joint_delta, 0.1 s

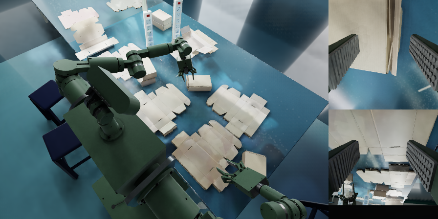R joints 130 -29 56 123 93 -75 -35, 323 -319 174, 16 60 -78, -98 16 -9, 58. L joints -160 -106 109 -16 -18 71 113, 691 243 75, 22 -18 -96, -70 65 -28, 62. Camera -30 -261 1033, 36 38 -85, 73 -68 0

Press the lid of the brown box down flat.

R500500500500500500500501 L578513459345545556500490
